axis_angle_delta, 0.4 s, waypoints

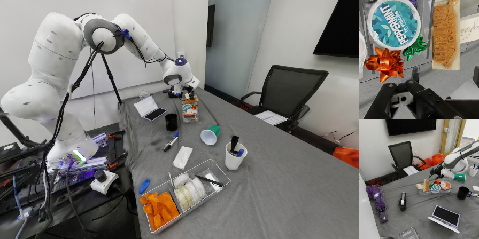R 766 150 140, 42 36 -83, 35 78 51, 71. Camera 292 -648 553, 33 75 -57, 90 -44 -6

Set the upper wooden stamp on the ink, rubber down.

position: 2.1 1.1 -1.7; rotation: -0.19 -0.93 0.30 1.8
